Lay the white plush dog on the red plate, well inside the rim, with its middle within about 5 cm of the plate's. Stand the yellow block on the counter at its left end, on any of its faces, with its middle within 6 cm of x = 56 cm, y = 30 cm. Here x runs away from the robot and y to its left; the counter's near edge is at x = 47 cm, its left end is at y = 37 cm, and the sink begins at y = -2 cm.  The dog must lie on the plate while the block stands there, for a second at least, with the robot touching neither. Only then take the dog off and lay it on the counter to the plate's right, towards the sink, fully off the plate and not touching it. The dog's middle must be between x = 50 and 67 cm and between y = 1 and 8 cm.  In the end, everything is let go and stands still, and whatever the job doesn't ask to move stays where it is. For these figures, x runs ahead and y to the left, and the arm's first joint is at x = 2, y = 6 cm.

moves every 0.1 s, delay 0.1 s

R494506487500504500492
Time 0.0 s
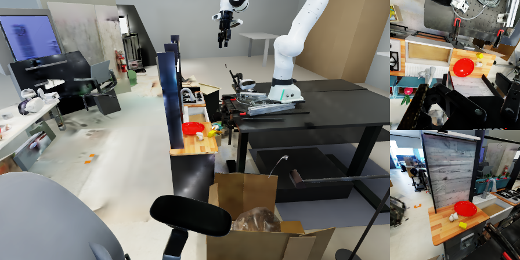C528 R546550628491597476530480407088e662464601

R488511475501507500492
R484515466501509500494
R481520459501512500500
R480524458501515500500
R480526458501516500500
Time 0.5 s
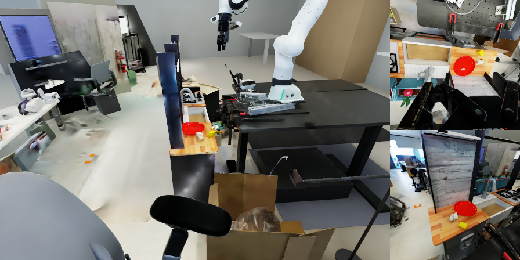C528 R542554620490597478522481404080e661464601

R486520469501513500500
R486521470501514500500
R485522470501516500500
R484524468501517500500
R484528465501519499500
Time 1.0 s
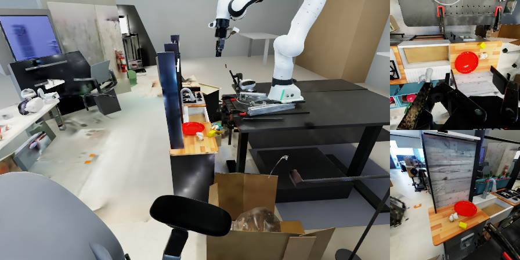C528 R536561608488598483505483402080e657462598

R483531464501521499500
R486528469501518499500
R486529469501519499500
R485530468501521499500
R487526473500518499500
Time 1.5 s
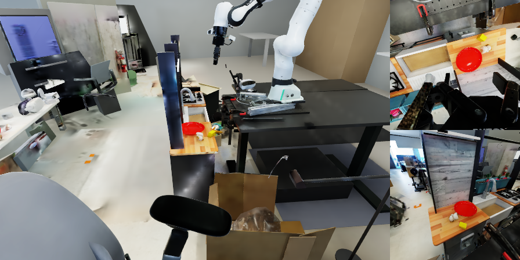C528 R530571597487598488482486403080e649461595

R487529472500519499500
R486531472500521499500
R489526477500518499500
R489529475501519498500
R487531474501521498500
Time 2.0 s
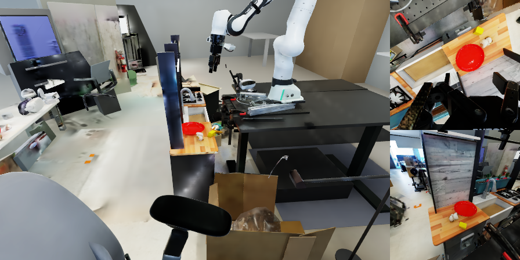C528 R526580588486599492462487408080e640460593

R488524480501518499500
R486527479502519498500
R483529479502520498500
R485523484502517498500
R483528481501518498500
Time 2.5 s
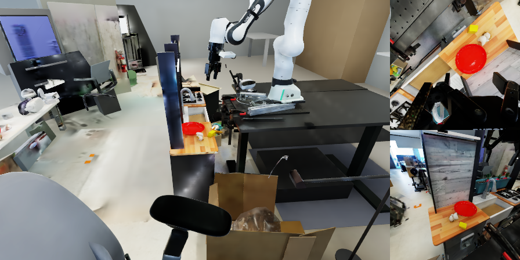C528 R523591578488599496440489421080e628461590

R482531480501520498500
R484525484501517498500
R484529480501518498500
R483532477501520498500
R485527480501516498500
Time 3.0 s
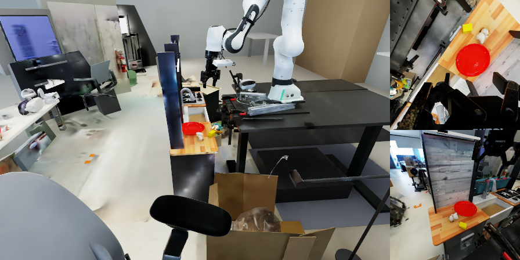C528 R519600572490600499423492436080e616464588

R484531476500517498500
R483534475500519498500
R484529479500516498500
R484533477500517498500
R483535477500519498500
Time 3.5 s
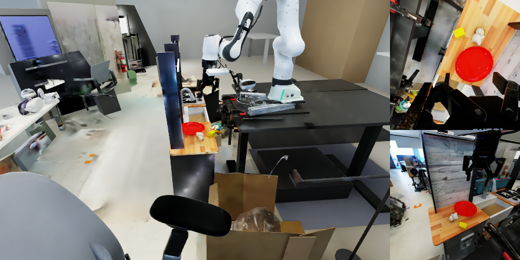C528 R516611563494600501411495454080e604468585

R484532481501517499500
R483536480501517499500
R482539479500518499500
R483537480500517499500
R483541479500517498500
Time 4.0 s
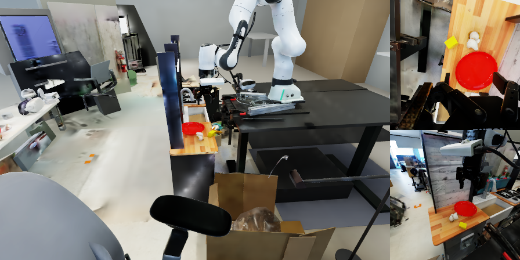C528 R512622555497600501403497475080e593476581

R483543478500517498500
R482545477499518498500
R483548476499517499500
R483549477499517499500
R485548480499515499500
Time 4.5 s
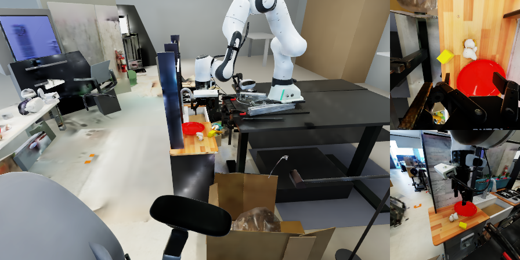C528 R508637548499600501400499494080e582486575

R487537485499512499500
R488533489500508500500
R490528493500505500500
R492525494500504501500
R493523495500503501500
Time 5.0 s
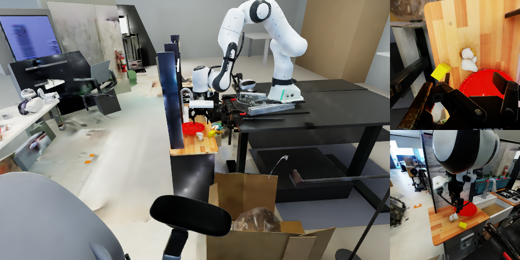C528 R506650543501600500400501505080e575497570

R494520495500503501500
R495516496
R495514496
R496512497
R496512497
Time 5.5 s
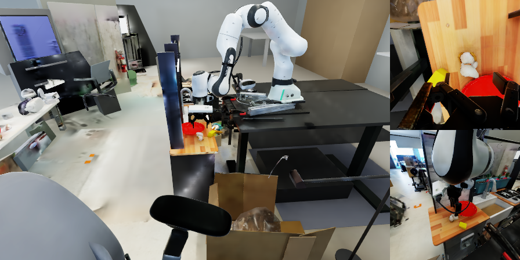C528 R505656542501600500400501506080e572502568

R496512497
R497509498
R497507498
R497504499
R498503499
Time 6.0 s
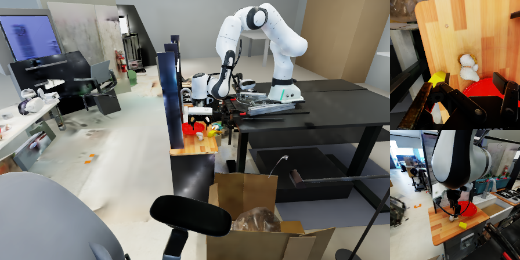C528 R504659542501600500400500506080e571504567

R498502499
R498502499
R499502499
R499502499
hold
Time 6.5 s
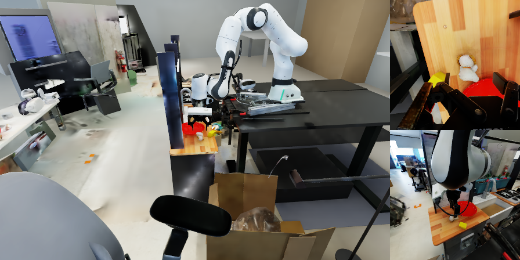C528 R504659542500600500400500507080e571504566

hold
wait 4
R501510501
R501518501
R502524501
R501525501
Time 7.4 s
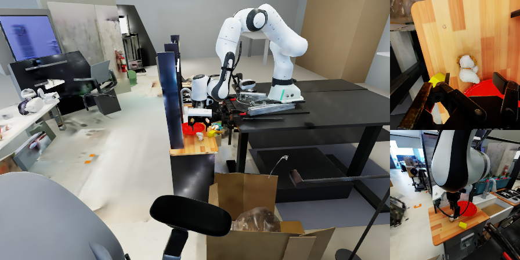C528 R504661542500600500400500508080e571506566

R500522501
R498515500
R498511500
R498509499
R498509499
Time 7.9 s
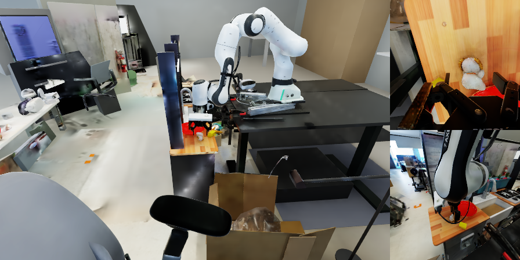C528 R505668542500600500400500508080e568511565

R499510500
R499511500
R499510500
R499507500
R499504499
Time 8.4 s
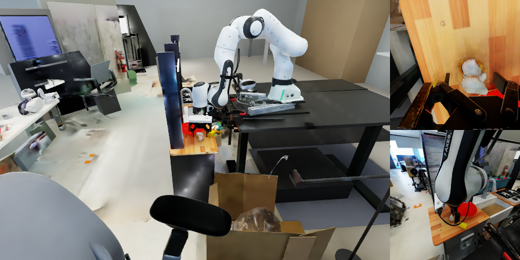C528 R505672542500600500400500509080e567514565

hold
hold
R499500500500499500460
R500500500500500500460
R500500500500499500460
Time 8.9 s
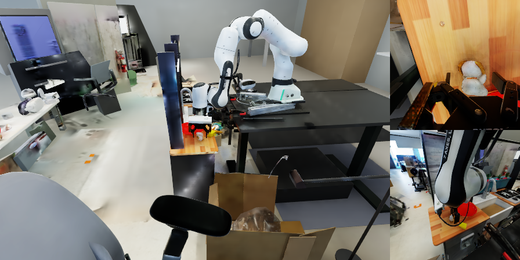C528 R504672542500600500400500509073e567515564

R500500500500499500460
R500500500500499500460
R500500500500500499460
R500500500500500499461
R500500501500500499468
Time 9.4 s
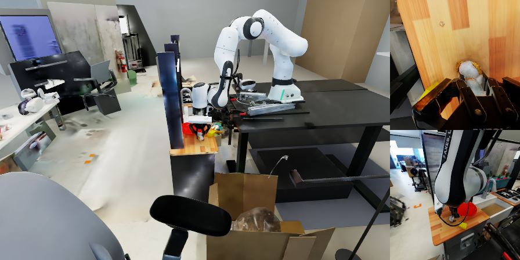C528 R504672542500600500400500508032e567515564

R501500501500500499470
R501500501500500499470
R501500501500500499471
hold
hold
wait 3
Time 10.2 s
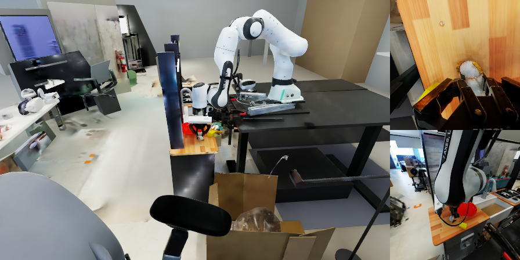C528 R504672542500600500400500508030e567515564

hold
hold
hold
hold
hold
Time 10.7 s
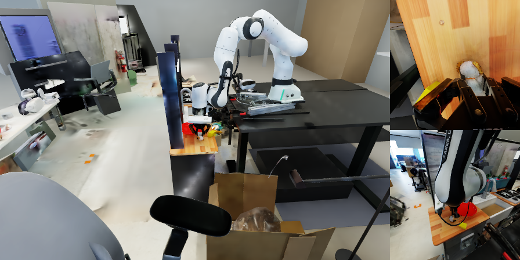C528 R504672542501600501400501508030e567515565

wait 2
R499488502
R497477505499499500490
R493469515499491500490
R490464524500484500490
R491467529500479500490
R494473532500476500490
R497480530500474499490
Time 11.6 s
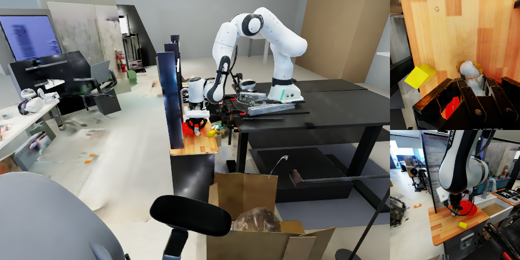C528 R498665548500600500400500494030e567511570

R499484528501474499490
R499487526501473499490
R497489525501473500490
R496491525500473500490
R494493526500473500490
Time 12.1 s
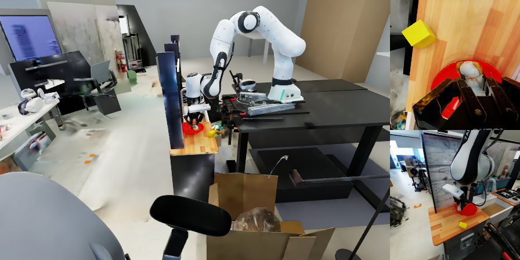C528 R495662559500600500407500463030e566509579

R492497527501473500490
R490501528501474500490
R492502519501481500490
R493510513501486500490
R495516508501489500490
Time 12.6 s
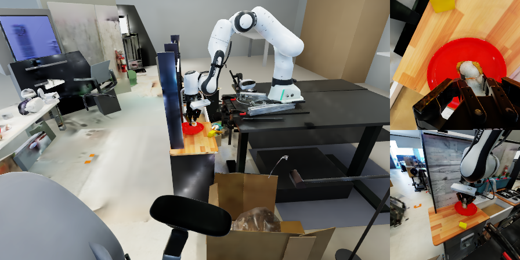C528 R492661570501600499422500438030e565509587

R495519505501491500490
R495519504500492500490
R495516504500493501490
R495512503500495501490
R496510502501497501490
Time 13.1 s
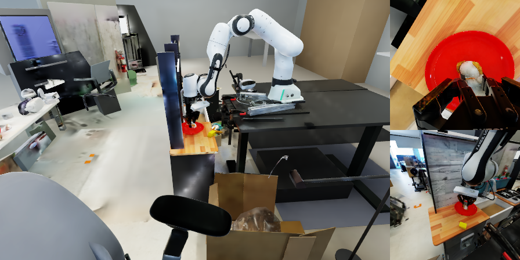C528 R491666572501600499428501431030e563513589

R496510500
R497511499
R498512499
R498510499
R498507499
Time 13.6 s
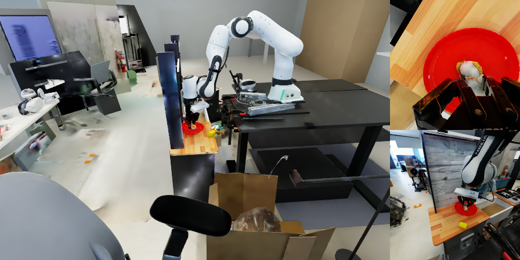C528 R490669573502600499428501430030e562516589

R497504499501498502490
R497503499501498502490
R497502499501498502528
R498503499501498502528
R498503499501499502528
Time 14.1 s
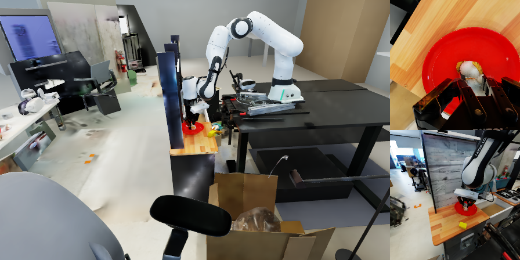C528 R490670573502600500429501429033e562517589

R498502499500500502520
R499501499500501501512
hold
hold
hold
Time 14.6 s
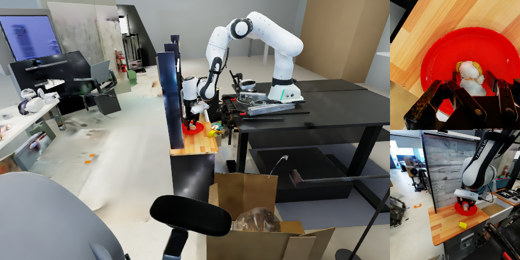C528 R490671573501600500430500429058e561517589

hold
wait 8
R505484497
R511469493499499499500
R523464485496498495515
R537463479493498491515
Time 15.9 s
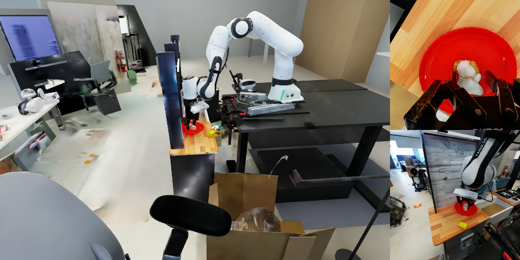C528 R489669571500600499430499429059e562516590

R549466477490497488512
R542474485492498489500
R545481485491497488500
R547485483490497487500
R550488478488496486500
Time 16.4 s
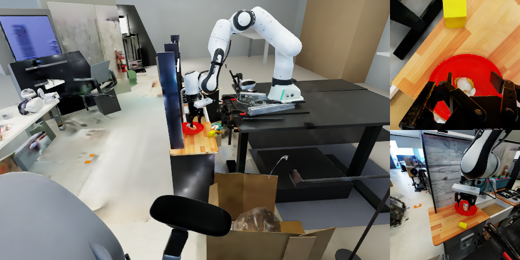C528 R499661563509599491431500428073e565508593

R540489484490497489500
R536490486492497490500
R532492488493498492500
R531493488494498492500
R529493489494498493500
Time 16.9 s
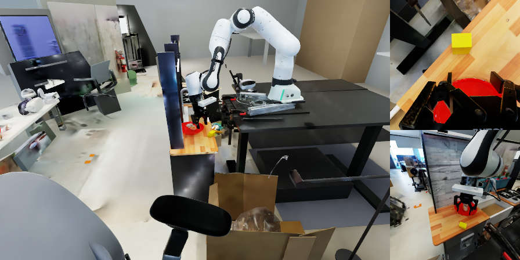C528 R510661557520596482433500426073e565508598

R526494491495498494500
R522494492495498494500
R520494494496499495500
R519494494496499495500
R519495494496499495500
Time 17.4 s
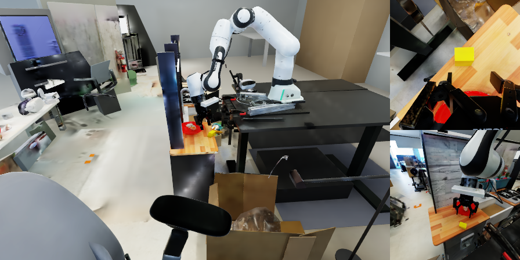C528 R515661553524595479434500425073e566507598

R519495494496499495500
R516495495496499496500
R513495497496499496500
R511495498497499497500
R510495499497500497500
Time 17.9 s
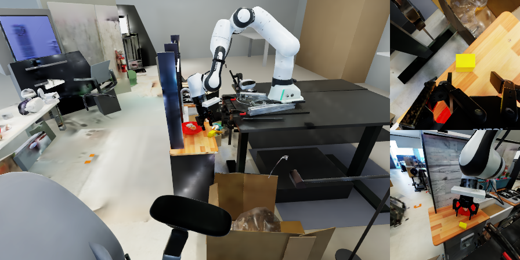C528 R517661552526594478435500424073e566507599

R510495499497500497500
R510495499497500497500
R508495500498499498500
R505495500
R503496500
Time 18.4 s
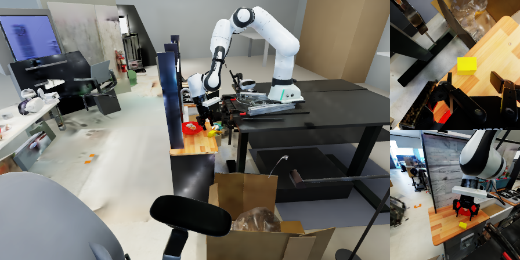C528 R519661551528593476435500424073e566507599

R502496500
R501497501
R500498501
hold
hold
